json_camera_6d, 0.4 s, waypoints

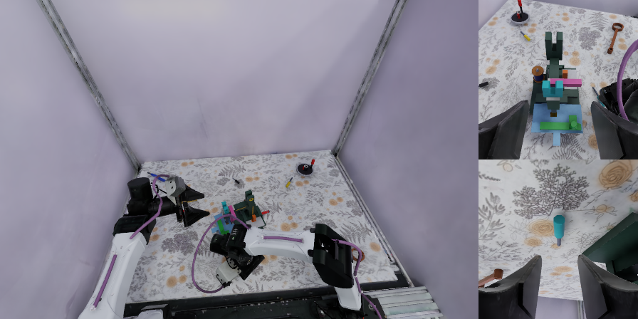R 58 362 786, 15 60 78, -66 -53 54, 40. L -118 145 685, 93 -17 33, 36 66 -66, 66. Camera 879, -2 -70 -72
{"right": {"position": [0.058, 0.362, 0.786], "rotation": [-0.737, 0.597, -0.315, -0.658, -0.529, 0.536], "gripper": 0.040}, "left": {"position": [-0.118, 0.145, 0.685], "rotation": [0.104, -0.732, -0.673, 0.355, 0.660, -0.662], "gripper": 0.066}}

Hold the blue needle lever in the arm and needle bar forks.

{"right": {"position": [0.062, 0.383, 0.812], "rotation": [-0.745, 0.591, -0.311, -0.651, -0.541, 0.532], "gripper": 0.039}, "left": {"position": [-0.118, 0.145, 0.685], "rotation": [0.104, -0.732, -0.673, 0.355, 0.659, -0.663], "gripper": 0.067}}
